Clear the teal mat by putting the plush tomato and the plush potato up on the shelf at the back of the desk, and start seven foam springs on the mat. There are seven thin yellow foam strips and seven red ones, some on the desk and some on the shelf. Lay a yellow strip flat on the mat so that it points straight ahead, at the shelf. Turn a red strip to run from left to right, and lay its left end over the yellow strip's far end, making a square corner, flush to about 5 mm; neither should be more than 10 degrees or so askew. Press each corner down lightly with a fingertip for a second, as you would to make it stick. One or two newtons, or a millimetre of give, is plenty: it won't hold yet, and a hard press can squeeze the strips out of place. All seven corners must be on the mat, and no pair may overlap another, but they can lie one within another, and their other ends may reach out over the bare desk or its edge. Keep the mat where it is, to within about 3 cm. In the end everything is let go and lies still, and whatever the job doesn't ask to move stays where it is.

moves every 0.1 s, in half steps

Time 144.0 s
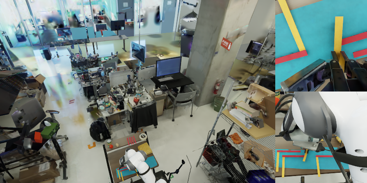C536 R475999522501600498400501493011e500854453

R563474449502444504490
R563478451502448504490
R550476461504462504490
R543484467504474502490
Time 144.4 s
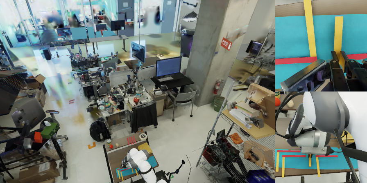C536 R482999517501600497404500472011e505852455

R535490472504484502490
R532494477504490502490
R528494481506494501490
R527496487506494501490
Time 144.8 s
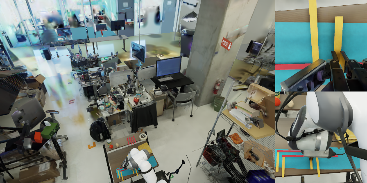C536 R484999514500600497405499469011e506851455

R523498492506496501490
R519498494504496502490
R518500496504496500490
R518502498504496500490
